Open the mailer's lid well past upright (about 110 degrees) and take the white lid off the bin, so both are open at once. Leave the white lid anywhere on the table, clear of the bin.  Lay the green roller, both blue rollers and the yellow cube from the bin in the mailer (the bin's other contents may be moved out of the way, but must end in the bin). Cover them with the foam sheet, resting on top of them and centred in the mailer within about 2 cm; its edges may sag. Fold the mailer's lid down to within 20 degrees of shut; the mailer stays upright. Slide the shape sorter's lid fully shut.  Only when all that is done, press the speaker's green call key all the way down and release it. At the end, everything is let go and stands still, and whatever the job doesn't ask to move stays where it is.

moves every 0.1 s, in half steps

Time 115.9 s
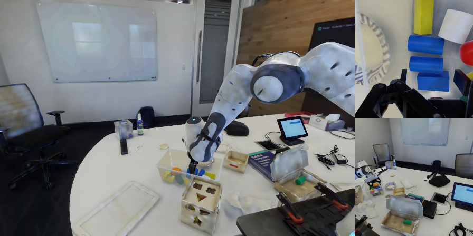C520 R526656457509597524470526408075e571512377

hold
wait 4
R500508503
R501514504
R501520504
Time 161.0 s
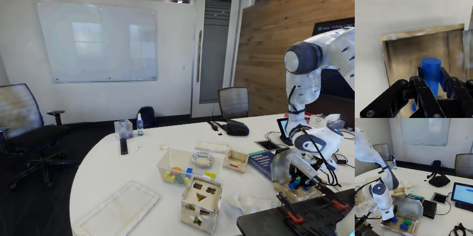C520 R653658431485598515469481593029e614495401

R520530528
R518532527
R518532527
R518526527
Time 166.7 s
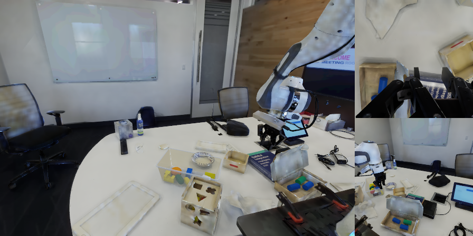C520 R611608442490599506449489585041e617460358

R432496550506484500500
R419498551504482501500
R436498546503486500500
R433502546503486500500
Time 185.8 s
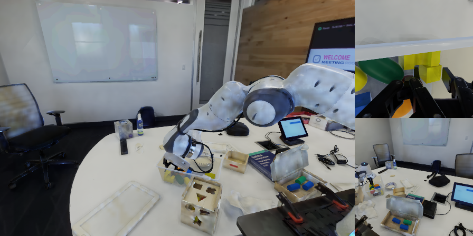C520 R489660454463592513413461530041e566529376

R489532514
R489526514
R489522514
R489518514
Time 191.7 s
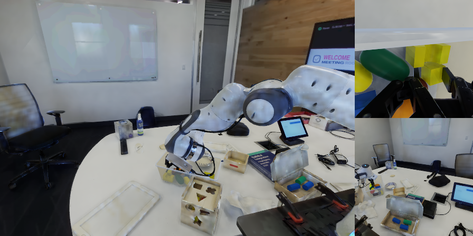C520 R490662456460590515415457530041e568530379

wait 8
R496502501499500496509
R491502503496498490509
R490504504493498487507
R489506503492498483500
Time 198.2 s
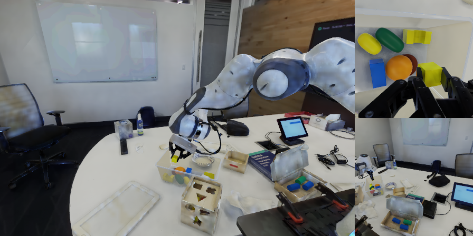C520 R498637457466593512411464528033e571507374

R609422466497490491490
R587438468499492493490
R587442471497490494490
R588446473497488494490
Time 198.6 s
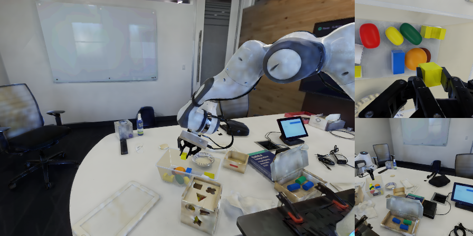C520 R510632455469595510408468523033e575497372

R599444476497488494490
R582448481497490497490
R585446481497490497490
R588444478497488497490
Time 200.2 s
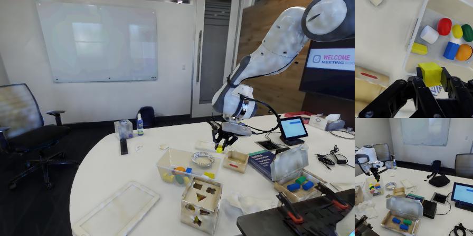C520 R557617451479598505402479501033e596474369

R592450474497486497490
R574456475496490499490
R578456474496490499490
R582456473496488499490
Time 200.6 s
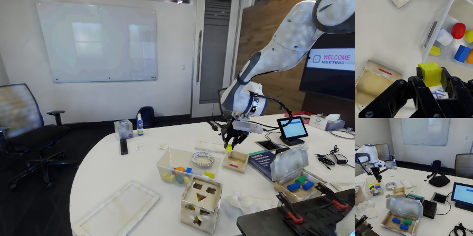C520 R569615450482598504402482495033e601470367

R592458471496488499490
R575460474497490500490
R577462473497490500490
R580462470497488500490
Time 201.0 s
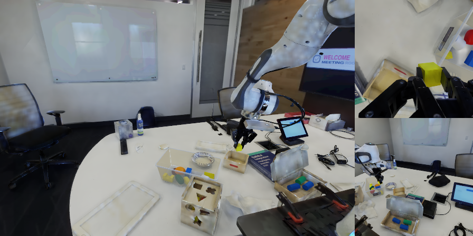C520 R581613448485599503402485489033e607467366

R589464468497488500490
R571466472497490500490
R572468471499490501490
R575470468499490501490
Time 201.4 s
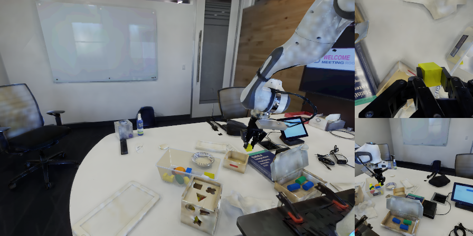C520 R593612446488599502402488483033e612464364

R585472467497488500490
R571472472499492501490
R572472474499492501490
R575474471499490501490
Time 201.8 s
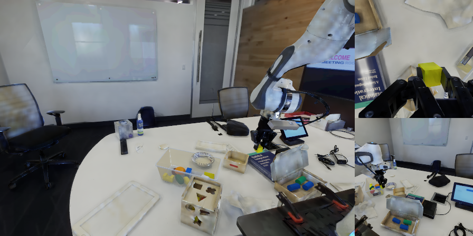C520 R605611443490600501403491478033e617462363

R585476470500488500490
R568476472500492503490
R570476474500492503490
R572476474501490501490
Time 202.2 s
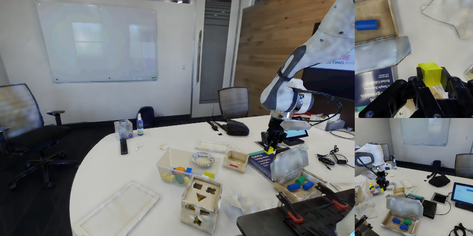C520 R617611440493600499404493473033e623460362

R584478471503490500490
R567480477503492503490
R567480477503492503490
R571480478504490501490
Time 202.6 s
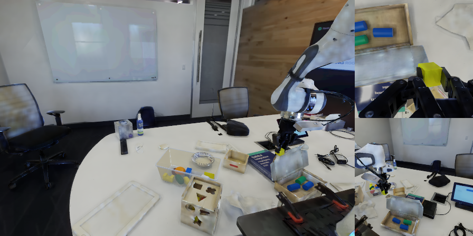C520 R629611436495600498406495467033e628459360

R584480477506490500490
R567480482506492503490
R567484482506492503490
R569486482506492503490
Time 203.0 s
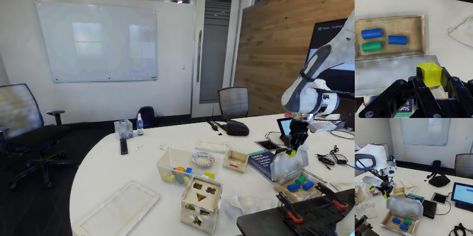C520 R640610433497600497408496462033e632458359

R581490480506490500490
R565490484507492501490
R562506484506494503490
R561520485504494504490
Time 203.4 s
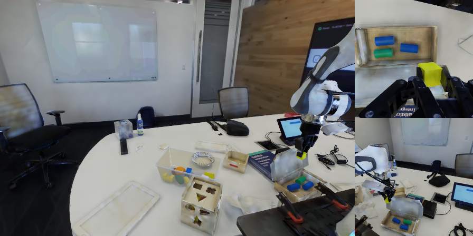C520 R651612430498600497410497457033e634458359

R569536485503492503490
R561532491
R550550496501496499490e480528565
R535564505500498500490e479540585
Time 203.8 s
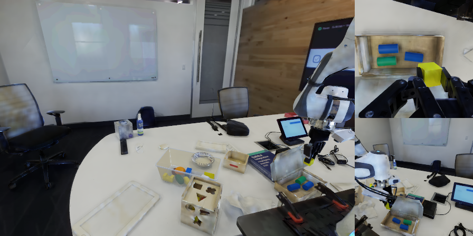C520 R658618426496600497411495454033e632461366

R534580509499500501490
R531566512
R528572514499500501490
R522578517500502503490
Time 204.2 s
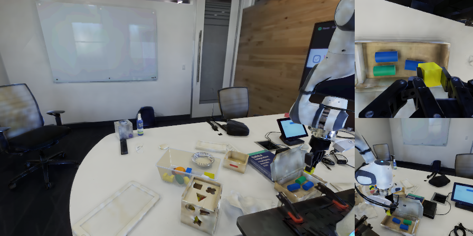C520 R660629424494600494412492453033e630468378

R521586519499502504490
R521570519
R520574520
R515578521503502500490
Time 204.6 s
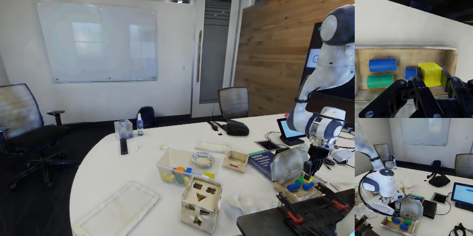C520 R661641424491599492412488453033e632476389

R511568520
R514570517
R514564517
R513554519
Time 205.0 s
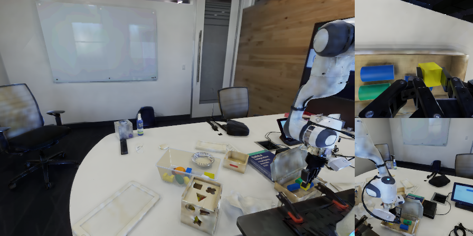C520 R661652423490599492413487453033e635484397

R513548519
R514540520503504497490
R514532520504504499490
R514526520506504497490
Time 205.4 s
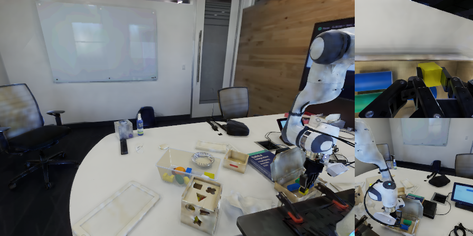C520 R661658423490599491413487453033e637490401

R514520520506504497490
R514516517504504496490
R514514517504504496490
R514514517504504496490
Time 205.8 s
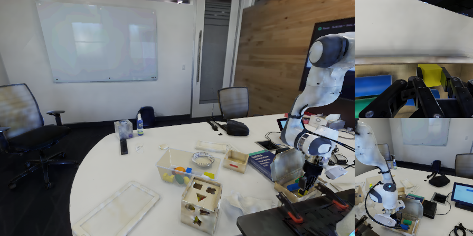C520 R660662422490599491413487453033e638493403

R514512517504504496490
R514508517506504497490
R515502519506504497490
R514498517
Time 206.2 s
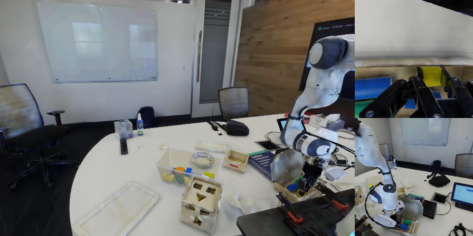C520 R661663422490599492412487453031e639495404

R513498519
R513498519
R513498519
R513498519
R513498519
R513498519503502497514
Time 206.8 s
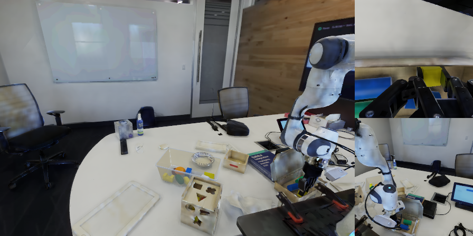C520 R661663422490599492413487453031e639495404

R513498519503502497511
R513498519503502497511
R513498516503502497506
R513498513
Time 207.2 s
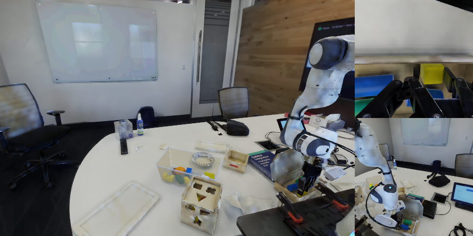C520 R661663424490599493412488453043e640495404

R511496506
R508496503
R506498500
R504498499
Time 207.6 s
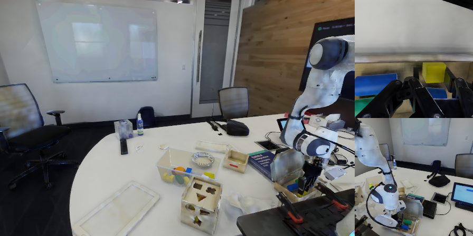C520 R662663425491599493412489453043e640495404

hold
hold
R499474499
R499450499
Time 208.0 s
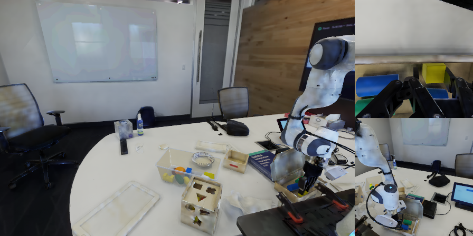C520 R663663425492599493412489454043e639494403

R496412499
R486380494
R500376494499516504500
R518386493499532504500
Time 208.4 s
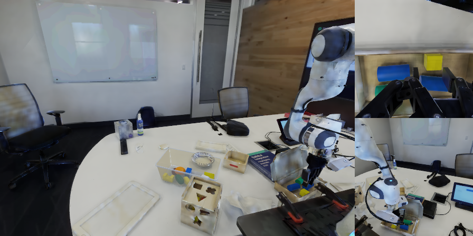C520 R667653427494600494411492455043e636487399

R541418491499544504500
R557450492497548506500
R564474494497550506500
R566486502497552506500
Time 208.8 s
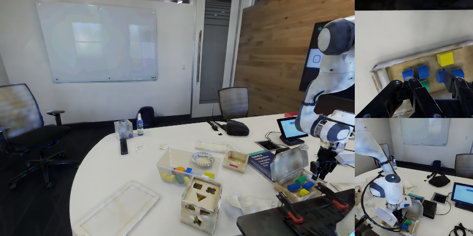C520 R677644427494600496403493478043e636481394

R569492513499552504500
R575498519499552504500
R576502521497552503500
R579506521497554503500
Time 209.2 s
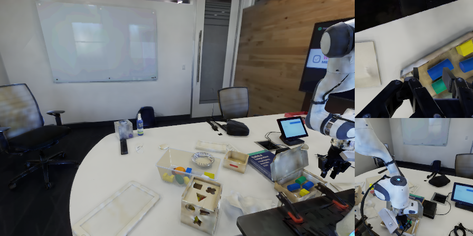C520 R691642429494600499401494509043e641483395

R579506521497554503500
R579508523497554503500
R580508525497554503500
R580508525497552503500
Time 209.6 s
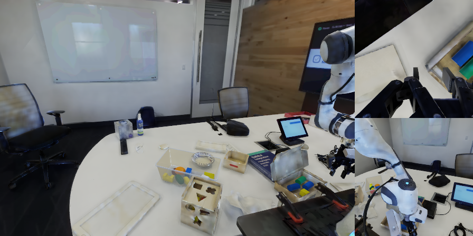C520 R705641432495600500407496536043e644487398

R580508525499552501500
R580508525499552501500
R580508525500554503500
R580508528500554503500
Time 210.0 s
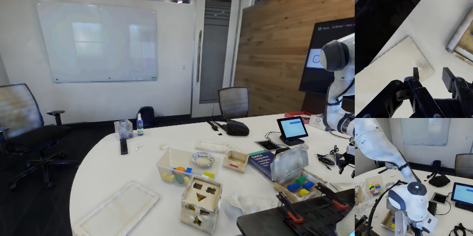C520 R719641434497600501420498560043e648492401

R580508528500554503500
R582508529500554503500
R582510529500554503500
R582510529500554503500
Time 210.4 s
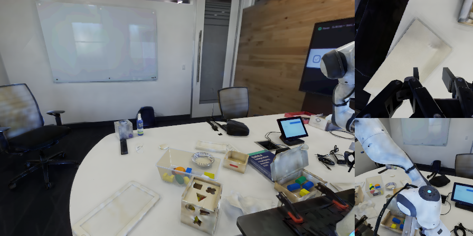C520 R733641436499600502440498580043e652498403

R575518528500554503500
R569524528500554503500
R556538526500554503500
R546550525500552503500
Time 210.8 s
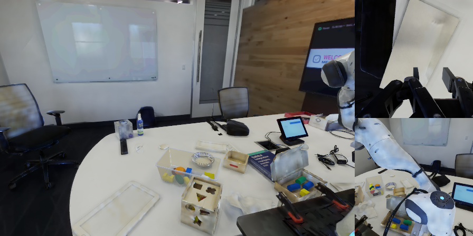C520 R744643438501600502465498594043e656505406

R529570522499552504500
R514580517499550504500
R503570517499536504500
R494566517500526503500
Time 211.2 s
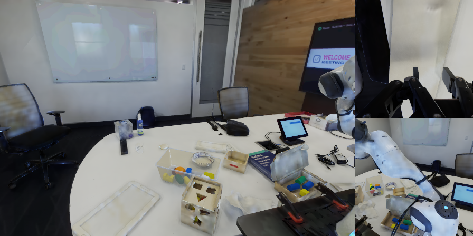C520 R748652439503600501487500599043e658514409

R493558518501520504500
R491552520503518503500
R493540518503514503500
R494536517503508503500e518522499
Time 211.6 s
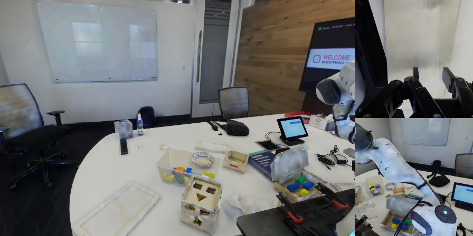C520 R748658439503600500495501600043e659520410

R494532517503506503500e520516497
R494530514504504504500
R496522513
R494522511
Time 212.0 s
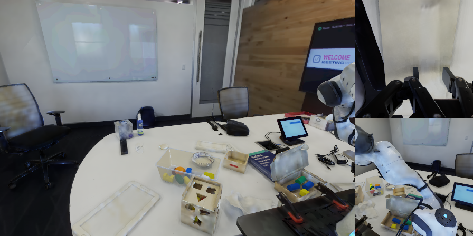C520 R748661439502600500497500600043e661522410

R494522514
R491526514
R491524514
R491520511
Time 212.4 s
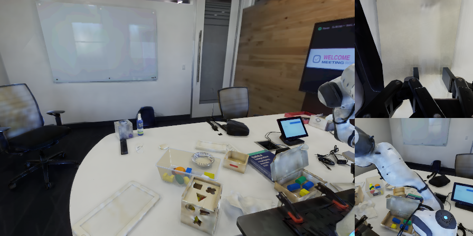C520 R748663439502600500497500600043e661523410

R493514513
R493510513
R493508513
R491508511
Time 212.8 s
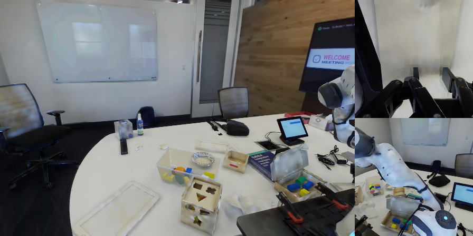C520 R748664440501600501497499600043e662524410

R494508508
R496506504
R499502501
hold
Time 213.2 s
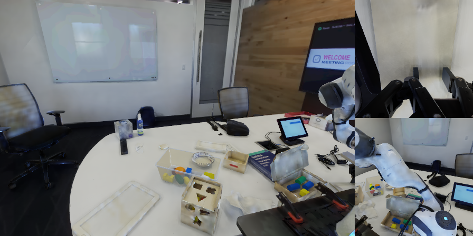C520 R747665441501600502498498600043e662524409

hold
hold
hold
hold
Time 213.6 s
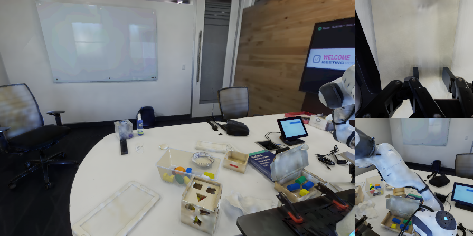C520 R747665441501600502497498600043e662524409

hold
hold
hold
hold
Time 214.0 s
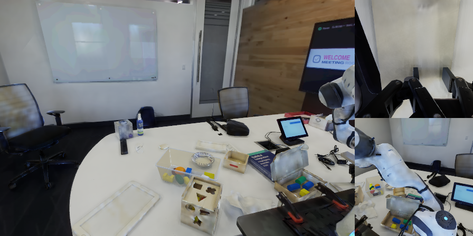C520 R747665441501600501497499600043e662524409

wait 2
R497500491
R496504482
R495510472
R493512465
R492512460
R492512460
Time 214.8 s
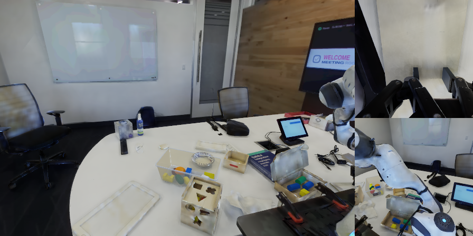C520 R747666438501600501499499600043e663524409

R489512457
R488514453
R485516450
R484516449
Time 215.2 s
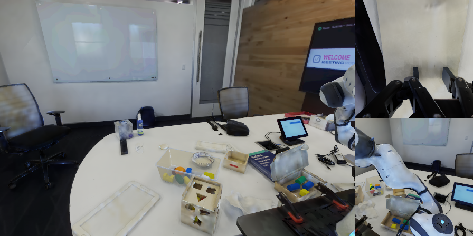C520 R748666436502600501498499600043e663523409

R482518447
R479520445
R479520447
R479520453
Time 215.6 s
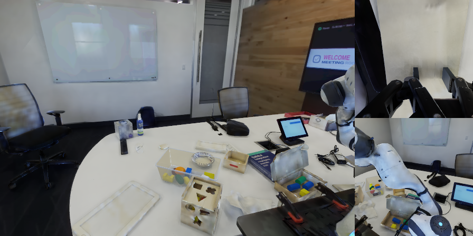C520 R748666434503600502498498600043e664523409

R478520457
R478522460
R479522462
R500500500500500500500
hold
R500498500
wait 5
R499478499
R499458499
R487446487513498502500
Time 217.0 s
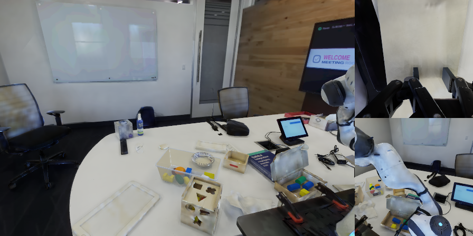C520 R749665434503600502498498600043e664521408

R476438476525498503500
R459444459541496505500
R451454450549496508500
R457462456541496507500
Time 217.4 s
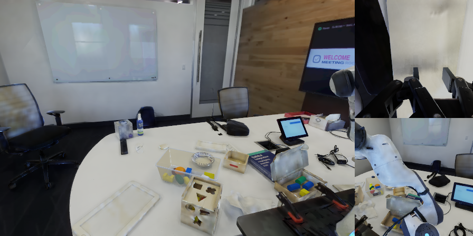C520 R746661430502598518498482598043e668513404

R462460461538494505500
R465462473535494502500
R459466478534494503500
R459472481530494505500
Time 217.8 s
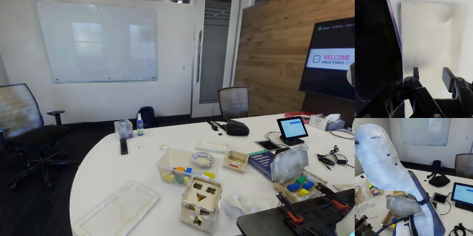C520 R744659425501595532498468595043e675506398

R463474483528496503500
R469474486527496502500
R470474487524496502500
R473474487524496502500
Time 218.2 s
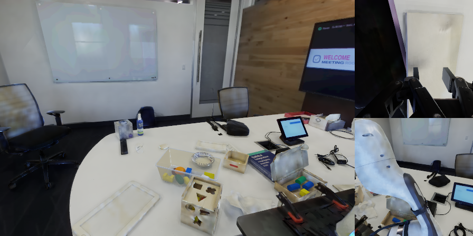C520 R740659423498591542497458591043e679503394

R476474490523498500500
R480476494518498499500
R484478496513498499500
R487478501510498499500
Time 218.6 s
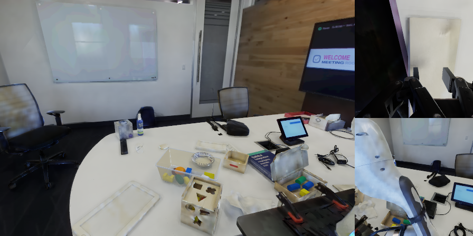C520 R739658421497588547497453588043e680502392

R489478503509500497500
R489480503507500499500
R489480500507500499500
R492482497507498499500
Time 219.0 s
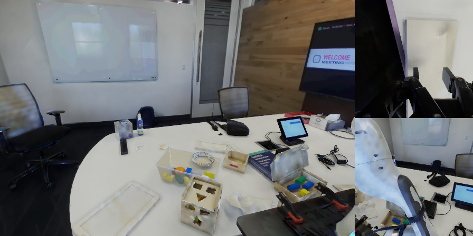C520 R738657422497587548496452587043e680501392

R494486497
R500492497
R503498497
hold
